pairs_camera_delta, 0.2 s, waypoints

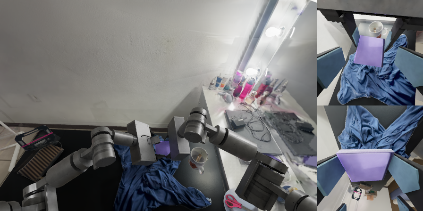R 46 192 683, -28 58 77, 7 81 -59, 70. L -3 173 642, 58 33 75, 23 81 -53, 82. Base. Camera 821, 1 -69 -72

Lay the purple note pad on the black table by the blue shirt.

R: position x=+0 y=+0 z=+0 grip=-40 | L: position x=-1 y=+11 z=+10 rotation rx=-1.9 ry=+0.4 rz=+5.3 grip=+1
